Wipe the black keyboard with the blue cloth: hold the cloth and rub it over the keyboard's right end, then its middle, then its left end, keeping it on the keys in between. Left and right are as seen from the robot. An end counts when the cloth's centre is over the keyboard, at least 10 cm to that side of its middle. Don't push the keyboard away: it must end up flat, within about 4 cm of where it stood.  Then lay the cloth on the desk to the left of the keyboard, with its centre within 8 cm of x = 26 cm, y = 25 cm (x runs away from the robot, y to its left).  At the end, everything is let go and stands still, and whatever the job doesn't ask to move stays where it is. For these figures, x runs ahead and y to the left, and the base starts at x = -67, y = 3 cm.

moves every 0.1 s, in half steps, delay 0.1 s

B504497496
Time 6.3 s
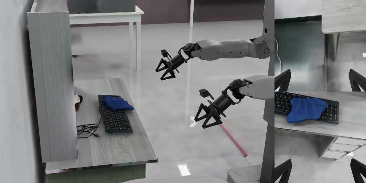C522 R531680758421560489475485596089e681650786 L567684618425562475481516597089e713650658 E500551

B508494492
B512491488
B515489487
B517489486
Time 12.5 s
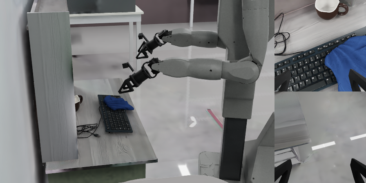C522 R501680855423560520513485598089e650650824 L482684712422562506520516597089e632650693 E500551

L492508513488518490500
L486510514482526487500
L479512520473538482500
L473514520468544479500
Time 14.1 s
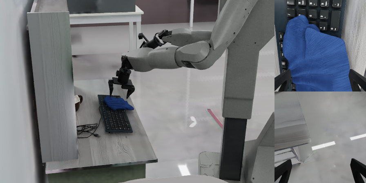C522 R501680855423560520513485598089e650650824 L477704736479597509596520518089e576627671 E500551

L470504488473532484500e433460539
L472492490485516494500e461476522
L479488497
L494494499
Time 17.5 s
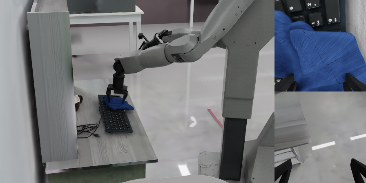C522 R501680855423560520513485598089e650650824 L474712733489599498599511498064e566622679 E500551

L498502500500500502485
L496502501498500502485
L498504498498500502485
L497504496498500502485
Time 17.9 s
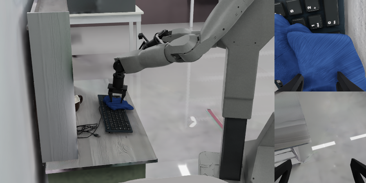C522 R501680855423560520513485598089e650650824 L474712734490599498599510499045e566622679 E500551

L499504494498500500485
L499504494498500500485
L499504496498500500485
L499506496498500502492
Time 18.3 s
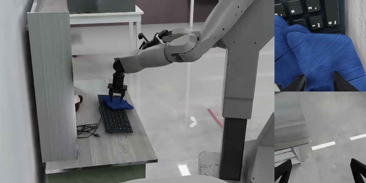C522 R501680855423560520513485598089e650650824 L474712734489599498599511499039e566622679 E500551

L499506494498500502485
L499506496498500500492
L499506496498500500492
L499506496498500502492
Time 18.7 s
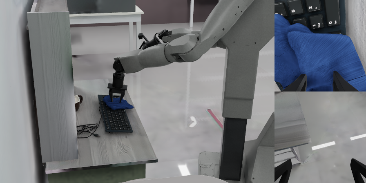C522 R501680855423560520513485598089e650650824 L474712733490599498599510499037e566622679 E500551

L499506496
L499506496
L500506498
L500506498
L500506498
L499506496
L500506498
L497504507500504502505
L494500513
L484498529498510502500
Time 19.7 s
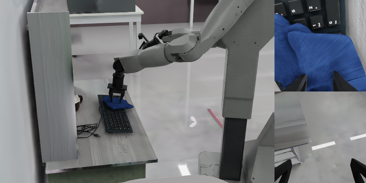C522 R501680855423560520513485598089e650650824 L474712734490599498599510499037e565622680 E500551

L475494548496514503500
L468490570499516504500
L470488580501518504500
L475488577501516504500
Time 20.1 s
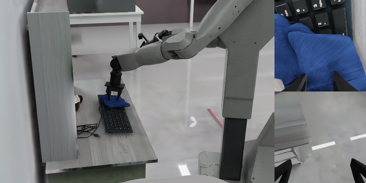C522 R501680855423560520513485598089e650650824 L469711740489599496599511490037e562620686 E500551

L474488569500514502500
L477490550500512502500
L481490537500508502500
L492492511
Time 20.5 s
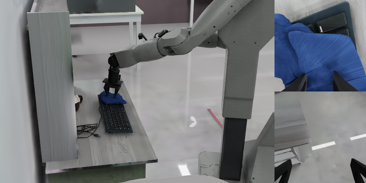C522 R501680855423560520513485598089e650650824 L466710750488599497598511482037e558619696 E500551

L497496492
L500498464
L505502441500502500500
L510508422
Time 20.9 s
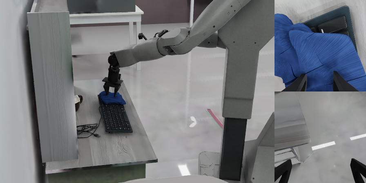C522 R502680855423560520513485598089e650650824 L466710749487599498597512480037e558618694 E500551

L511506413498502500500
L508504436
L509502438
L510504436
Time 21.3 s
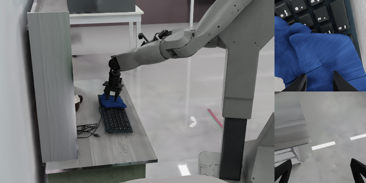C522 R502680855423560520513485598089e650650824 L468710736487599497597512479037e561619683 E500551

L512506446
L510508434498502500500
L511506425
L511506438
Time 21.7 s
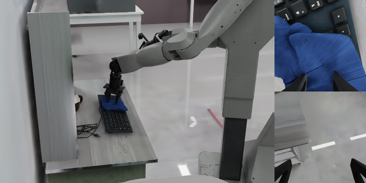C522 R502680855423560520513485598089e650650824 L470710726486599499596513476037e564618674 E500551

L511504429
L515504425498502498500
L514504437
L511504429
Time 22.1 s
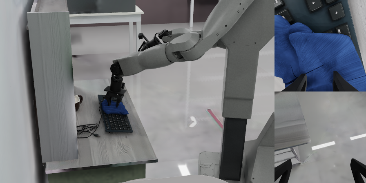C522 R502680855423560520514485598089e650650824 L471710716487599499596513475037e566617667 E500551

L513504425
L513504439
L513502431498500500500
L515500427498502500500
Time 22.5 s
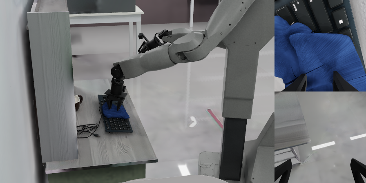C522 R502680856423560520514485598089e651650824 L473710705487599499596512475037e569616659 E500551

L515502439
L510502434
L511502429498502500500
L511502444
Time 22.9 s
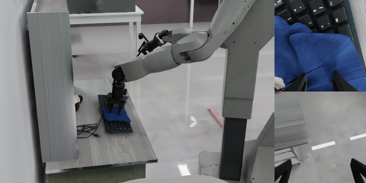C522 R502680856423560520514485598089e651650824 L475710694487599499596512474037e572614653 E500551

L512502435
L511500440498502498500
L513502441
L508502458e516500485
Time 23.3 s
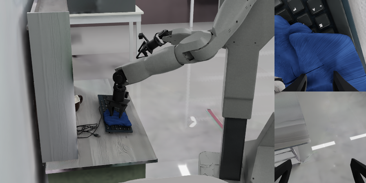C522 R502680856423560520514485598089e651650824 L477710684487599499595512472037e575612647 E500551

L507502468
L508504474
L508504476
L508502474
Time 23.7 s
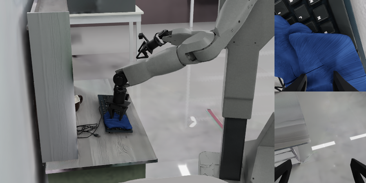C522 R502680856423560520514485598089e651650824 L477710678487599498595512472037e577611645 E500551

L508502474
L507502479
L505502479
L505502481
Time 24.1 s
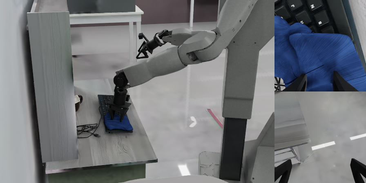C522 R502680856423560520514485598089e651650824 L478710675487599498595512472037e578611643 E500551

L505502479
L503502483
L502502489
L503502493
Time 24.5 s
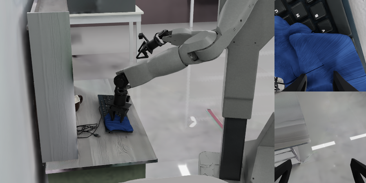C522 R502680856423560520514485598089e651650824 L478710673487599498595512472037e579610642 E500551

L501502494
L500500500
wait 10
L500498490
L503498481
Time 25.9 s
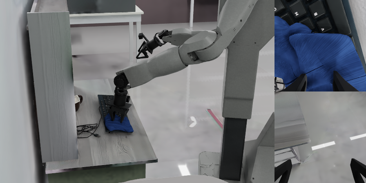C522 R502680856423560520514485598089e651650824 L479710673487599498595512472037e579610642 E500551

L507494454502496498500
L511492427501494496500
L510494411501492496500
L504492410501492496500
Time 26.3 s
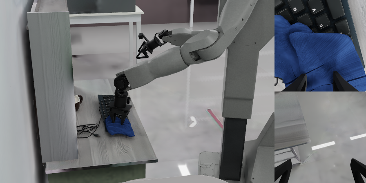C522 R502680856423560520514485598089e651650824 L480710664489599498596510474037e580608640 E500551

L501494431502494498500
L496494436502494498500
L494496434504494497500
L490496439504494497500
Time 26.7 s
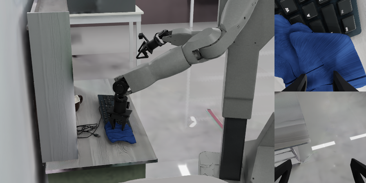C522 R502680856423560520514485598089e651650824 L481710649493600498597507478037e581606636 E500551

L490502435502494498500
L487504441504494499500
L485506446504494499500
L488502476
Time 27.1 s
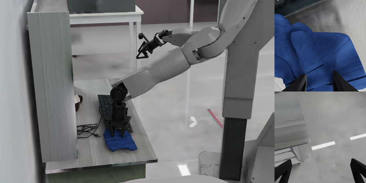C522 R502680856423560520514485598089e651650824 L481711634496600497598503482037e579606637 E500551

L486506488504498501500
L486508490
L487510484502498500500
L492508485
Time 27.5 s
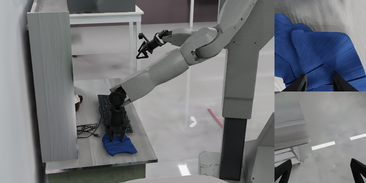C522 R502680856423560520514485598089e651650824 L481713629497600499599503484037e577607640 E500551

L488504490502498502500
L489502496
L490500504
L490500502
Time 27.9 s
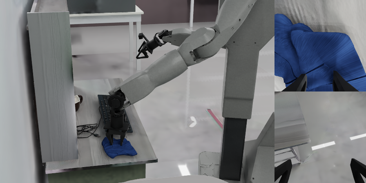C522 R502680856423560520514485598089e651650824 L481715625498600498599502486037e575607643 E500551

L490502500502500502500
L491504495
L490504502
L491500506
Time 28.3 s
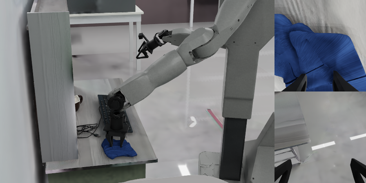C522 R502680856423560520514485598089e651650824 L481716624498600499599502486037e574608644 E500551

L491498506
L493498507
L493498507
L493498505
L494500503
L495500505
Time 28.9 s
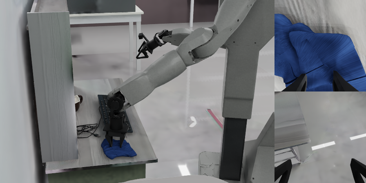C522 R502680856423560520514485598089e651650824 L480716623497600499599502486037e574608645 E500551

L497500505
L499500504
hold
hold
